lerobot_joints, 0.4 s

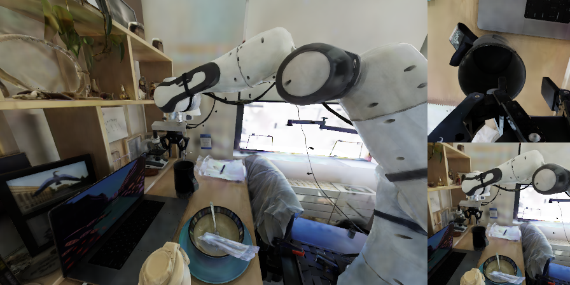R joints -11 35 -9 -75 5 111 54, 695 -227 235, 1 1 -100, 97 25 2, 46. Camera 349 313 504, 26 -92 -30, -96 -28 3
{"j1.pos": -11.5, "j2.pos": 35.2, "j3.pos": -9.4, "j4.pos": -74.9, "j5.pos": 5.1, "j6.pos": 111.0, "j7.pos": 53.6, "grip.pos": 52}

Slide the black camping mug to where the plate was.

{"j1.pos": -12.3, "j2.pos": 38.7, "j3.pos": -9.2, "j4.pos": -68.3, "j5.pos": 5.0, "j6.pos": 107.2, "j7.pos": 52.9, "grip.pos": 52}
